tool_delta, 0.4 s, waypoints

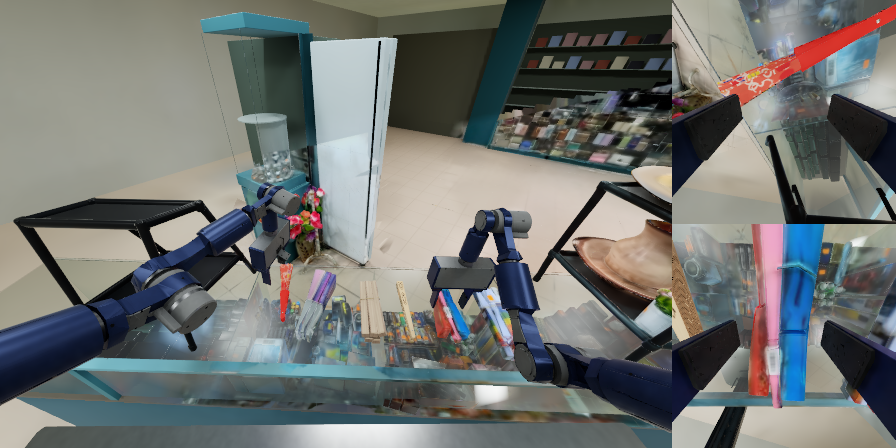R 341 603 432, 0 100 -1, 100 0 -3, 80. L -207 571 535, -11 99 7, -31 3 -95, 85. Base. Camera 658, 0 58 82, 100 0 0

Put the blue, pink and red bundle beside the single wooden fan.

R500500440500500501501 L500500499500500500501 B500500500
